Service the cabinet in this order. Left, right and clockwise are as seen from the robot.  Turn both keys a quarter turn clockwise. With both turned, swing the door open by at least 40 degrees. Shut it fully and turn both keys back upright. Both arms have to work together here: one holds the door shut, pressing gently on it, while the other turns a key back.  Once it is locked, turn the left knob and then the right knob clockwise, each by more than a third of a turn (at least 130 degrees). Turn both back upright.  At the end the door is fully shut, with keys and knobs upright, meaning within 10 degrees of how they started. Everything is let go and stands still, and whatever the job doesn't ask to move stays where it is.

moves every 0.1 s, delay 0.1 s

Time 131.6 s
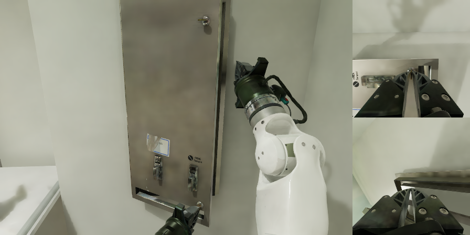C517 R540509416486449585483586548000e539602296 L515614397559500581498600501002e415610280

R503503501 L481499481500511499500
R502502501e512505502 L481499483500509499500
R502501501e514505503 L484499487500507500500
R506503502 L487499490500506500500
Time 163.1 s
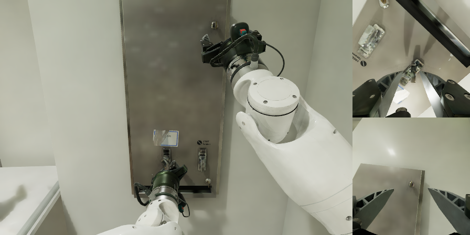C517 R529492414486454588598482506078e576575299 L492594429501500600423564501029e437580298

L496501502
L497500501
L497500501
L497500501
L498500501
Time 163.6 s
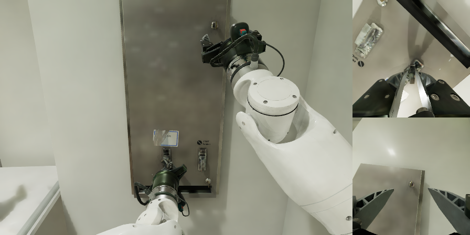C517 R529492414486454588598482506078e576575299 L492595430501500600423564500016e438580298

L498500501
hold
hold
hold
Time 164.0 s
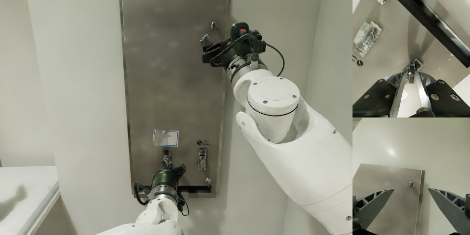C517 R529492414486454588598482506078e576575299 L491595430500500600424564500016e438580298

L500501500500500500493
L500501500500500500493
L500500500500500477500
L501500500500500453500
L500501500500500444500
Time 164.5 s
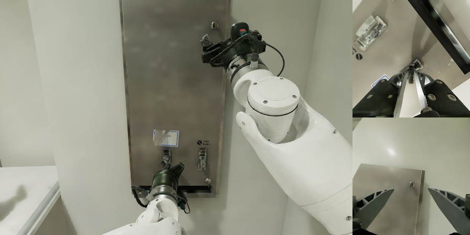C517 R529492414486454588598482506078e576575299 L491595430500500600440580500011e438585298

L501501500500500443500
L501501500500500443500
L501501500500500442500e522558490
L501500500500501442500e530555488
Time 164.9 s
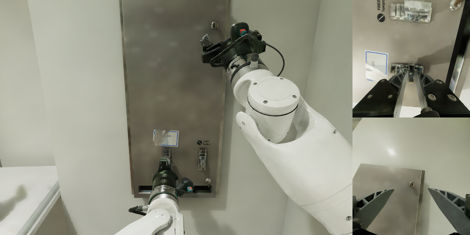C517 R529492414486454588598482506078e576575299 L491595430499500600517599500011e441605296

L501500500500501441500
L500499499500500442500
L500499499500500442500
L500499499501500443500
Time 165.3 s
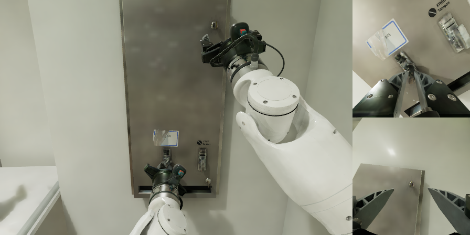C517 R529492414486454588598482506078e576575299 L491596430500501600585553500011e454622291

L499498499501500443500
L499498499500500466500
L498497499500500490500
L499497500
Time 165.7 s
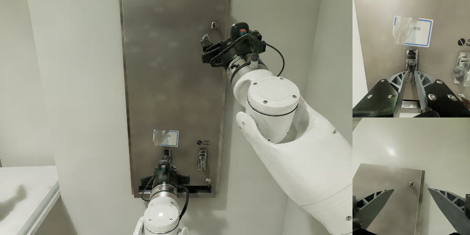C517 R529492414486454588598482506078e576575299 L491596430500501600600496500012e467628287

L500497500
L500497499
L499497499
L499497500
L500497500
L500497498501500500540
L499497496501500500540
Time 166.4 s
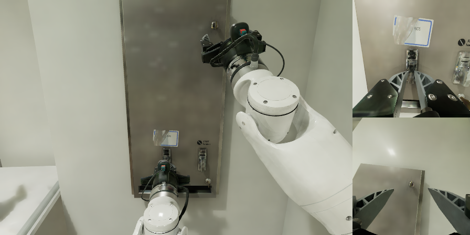C517 R529492414486454588598482506078e576575299 L492596430501501600600496499018e468628287

L499498489501500500540
L499499482500499500535
L500499480500500500522
L501498483501500500509
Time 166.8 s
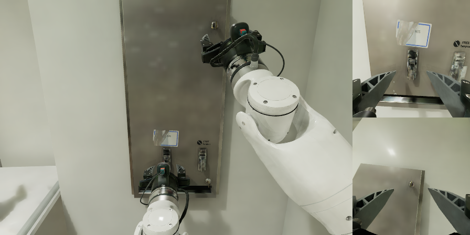C517 R529492414486454588598482506078e576575299 L491595425500501600600495500073e467631285

L500498488
L499499490
L499499491
L499499492
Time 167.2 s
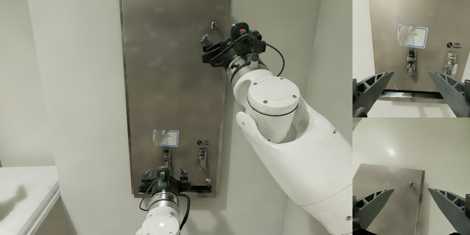C517 R529492414486454588598482506078e576575299 L492595421500500600600495500078e467635282

L499499494
L499498494
L499499493
L499499492
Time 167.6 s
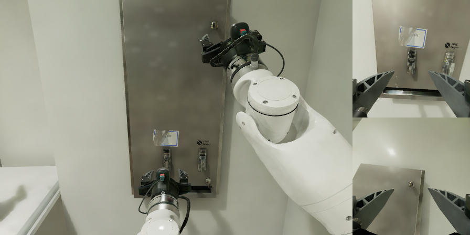C517 R529492414486454588598482506078e576575299 L492595418500500600600495500078e467636281

L499499495
L499499498
hold
hold
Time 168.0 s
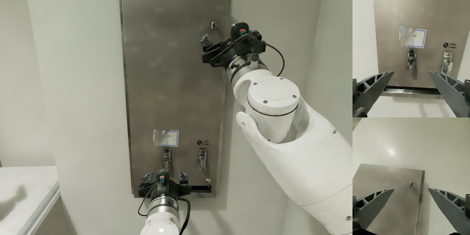C517 R529492414486454588598482506078e576575299 L492595417500500600600495500078e467637280

hold
hold
hold
hold
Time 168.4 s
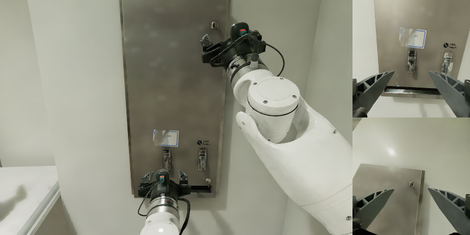C517 R529492414486454588598482506078e576575299 L491595417500500600600495500078e467637279

hold
hold
hold
hold
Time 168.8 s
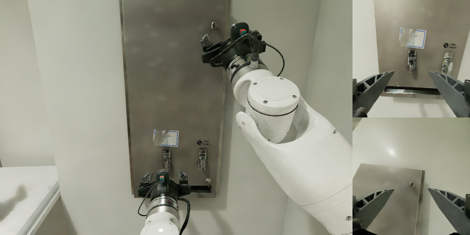C517 R529492414486454588598482506078e576575299 L491595416500500600600495500078e467637279

hold
hold
hold
hold
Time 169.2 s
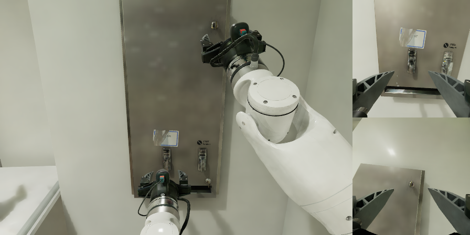C517 R529492414486454588598482506078e576575299 L491595416500500600600495500078e467637279

done
